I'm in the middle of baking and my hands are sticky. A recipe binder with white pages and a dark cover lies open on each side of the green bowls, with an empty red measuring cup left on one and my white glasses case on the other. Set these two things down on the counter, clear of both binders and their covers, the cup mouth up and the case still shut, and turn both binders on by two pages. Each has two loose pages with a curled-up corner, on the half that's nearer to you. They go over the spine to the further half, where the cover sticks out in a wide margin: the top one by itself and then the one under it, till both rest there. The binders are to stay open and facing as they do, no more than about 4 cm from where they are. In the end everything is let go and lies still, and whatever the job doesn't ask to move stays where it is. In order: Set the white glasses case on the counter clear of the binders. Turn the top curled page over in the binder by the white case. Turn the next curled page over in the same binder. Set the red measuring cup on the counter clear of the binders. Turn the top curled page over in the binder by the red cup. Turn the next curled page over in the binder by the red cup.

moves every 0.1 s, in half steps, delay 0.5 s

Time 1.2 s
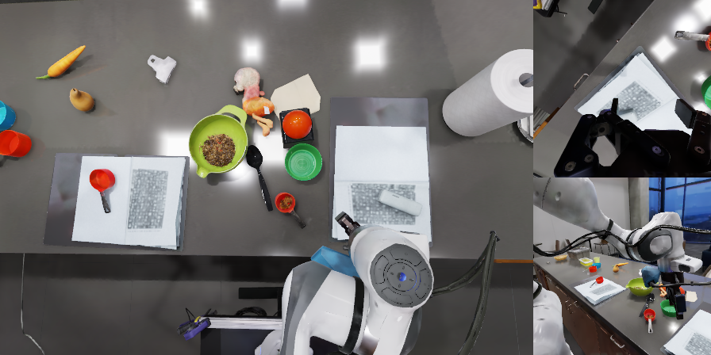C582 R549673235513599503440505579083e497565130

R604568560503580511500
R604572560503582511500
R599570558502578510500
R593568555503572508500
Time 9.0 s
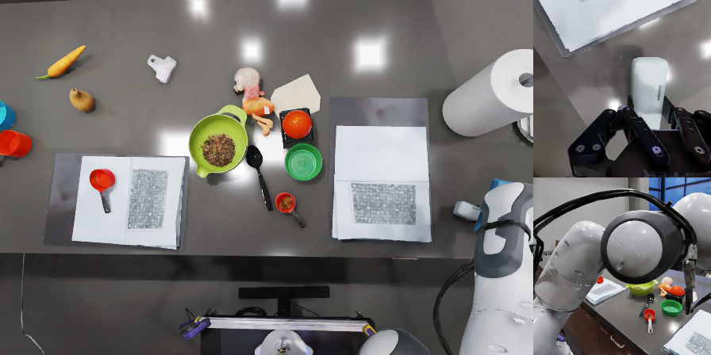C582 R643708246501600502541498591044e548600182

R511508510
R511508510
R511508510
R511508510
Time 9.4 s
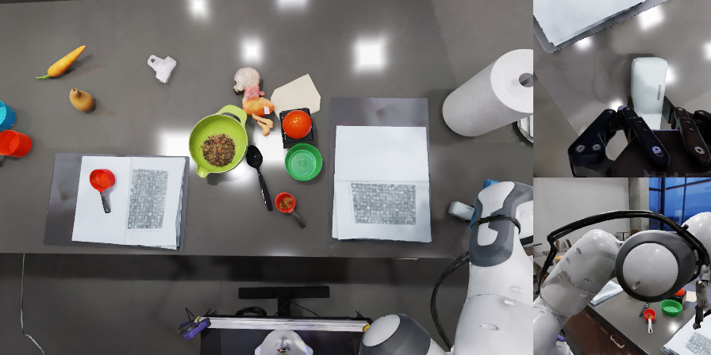C582 R644715246499600501541500591044e551606184

R511508510
R511508510
R509508509
R504508505
R502508501
R498508499
R497508496
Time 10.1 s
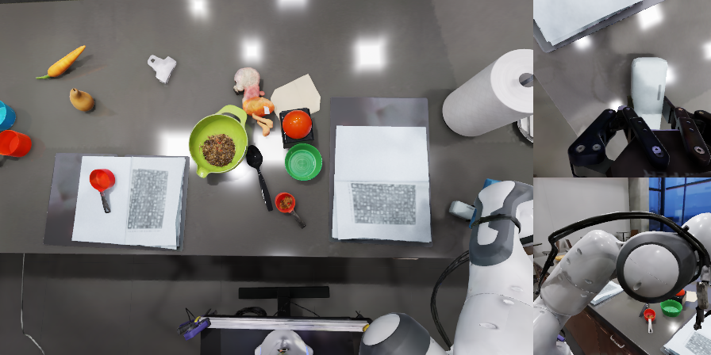C582 R644715247500600501541499591044e551606184

R497508496
R497508496496500500522
R497508496496500500522
R497508496496500500522
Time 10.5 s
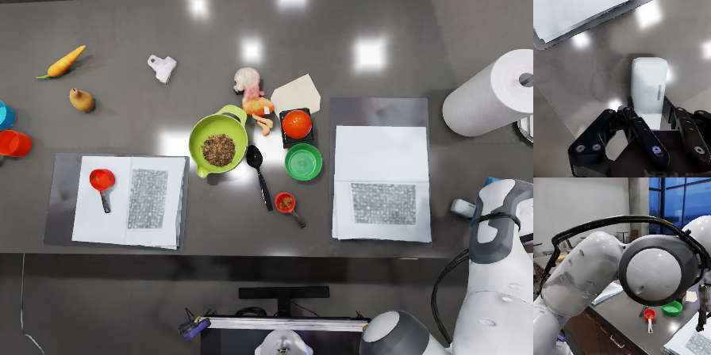C582 R645715248500600501541499591044e551607185

R497504496497500501515
R501490498498500499507
R503480499
R501478498
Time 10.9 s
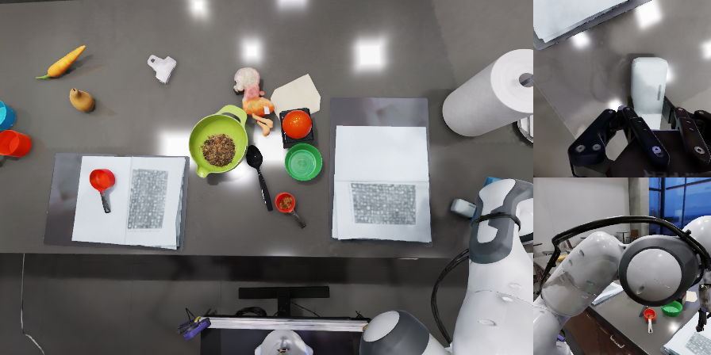C582 R645716248500600501541499591050e551608185

R496484498
R491490495
R489494494
R488494492
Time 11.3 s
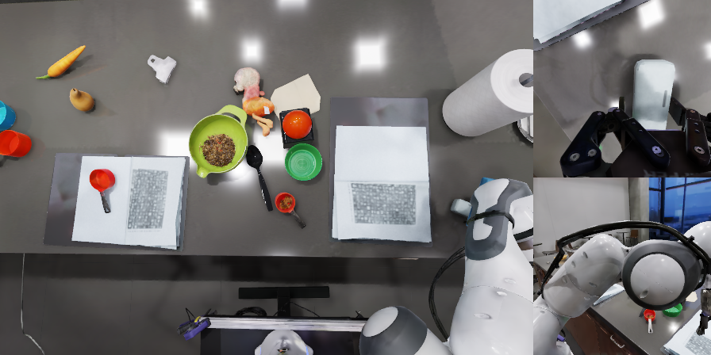C582 R645718248500600500540500591066e552609186

R488496492
R490496493
R491498495
R493500496
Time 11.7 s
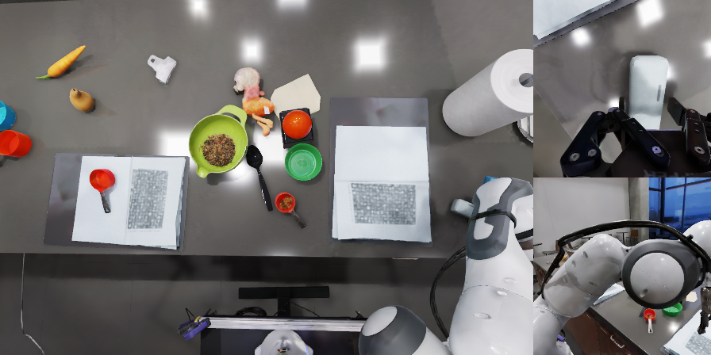C582 R646717248501600500540499592066e552609186

R496502498
hold
hold
hold
